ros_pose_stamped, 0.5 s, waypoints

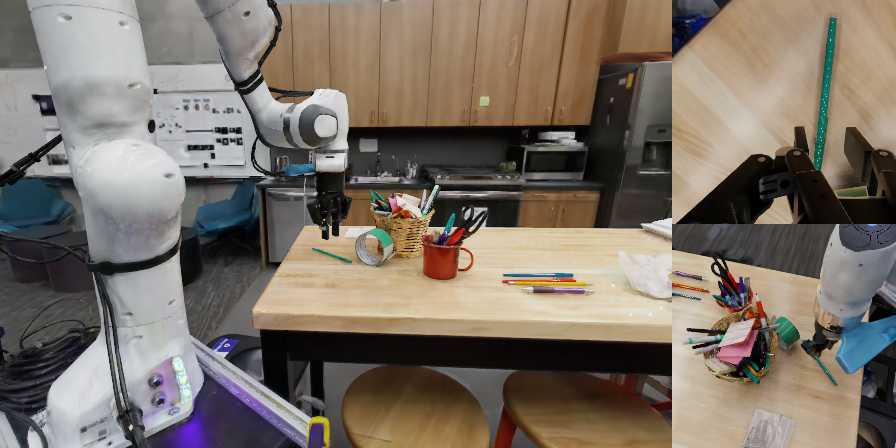R 464 14 68, 0 2 -100, 99 -12 0, 34. Camera -191 -515 323, 76 59 -26, 61 -79 -1
pose: {position: {x: 0.4637, y: 0.0143, z: 0.0676}, orientation: {x: -0.750, y: -0.662, z: -0.007, w: 0.008}}
gripper: {position: 0.0340}

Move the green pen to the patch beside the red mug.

pose: {position: {x: 0.4713, y: 0.0228, z: 0.0630}, orientation: {x: -0.762, y: -0.647, z: 0.001, w: -0.002}}
gripper: {position: 0.0337}
